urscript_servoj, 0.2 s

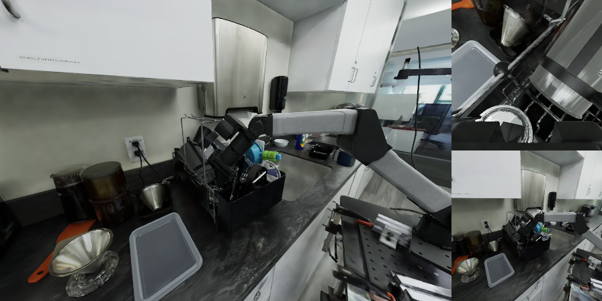R joints 37 145 140 -46 -1 -2, 484 367 120, 50 40 -77, 64 -77 1, 17. Camera 126 618 410, 74 -57 -35, -61 -79 -1
servoj([0.6460, 2.5297, 2.4487, -0.7972, -0.0200, -0.0424])
rq_move(195)

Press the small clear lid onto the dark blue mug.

servoj([0.6447, 2.5408, 2.4693, -0.8075, -0.0175, -0.0432])
rq_move(194)
